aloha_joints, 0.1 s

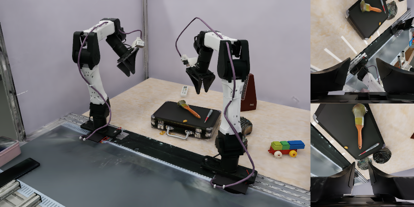R joints 39 101 101 -76 -4 -20, 266 -85 205, 13 22 -97, 86 -51 0, 45. L joints 11 73 81 -91 41 38, 196 250 257, 22 -63 -75, -54 -72 44, 84. Camera -836 -459 670, 79 44 -42, 49 -87 0
[0.189, 1.283, 1.418, -1.588, 0.723, 0.663, 0.90, 0.686, 1.765, 1.757, -1.329, -0.071, -0.349, 0.48]

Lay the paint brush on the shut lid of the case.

[0.189, 1.283, 1.418, -1.588, 0.723, 0.663, 0.90, 0.656, 1.708, 1.787, -1.442, -0.074, -0.378, 0.48]
